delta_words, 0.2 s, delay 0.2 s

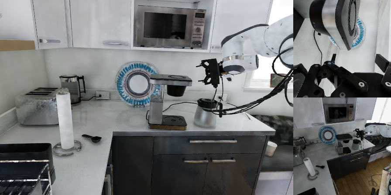R 331 166 1120, -60 32 73, -19 -95 25, 87. Camera 537, 1 29 96, 100 -4 0

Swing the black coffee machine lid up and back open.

R left 1 up 3 away 5 tipaway 1 cw 1
